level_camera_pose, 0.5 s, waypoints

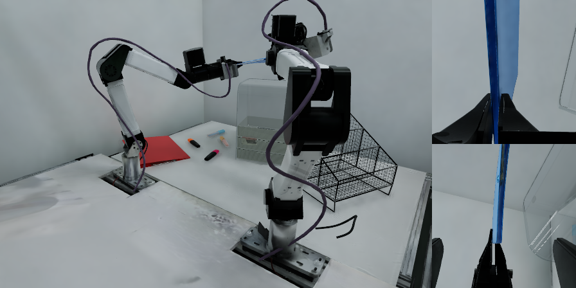R 210 68 930, 44 -1 90, 30 94 -13, 83. L 94 122 1163, 95 -20 25, 23 97 -10, 3. Camera 516, 0 37 93, 100 0 0
R553517482544499590530594487083 L523530541595480525523597490003

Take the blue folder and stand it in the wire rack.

R550510480540491591527596497084 L526522531597477504523597496000
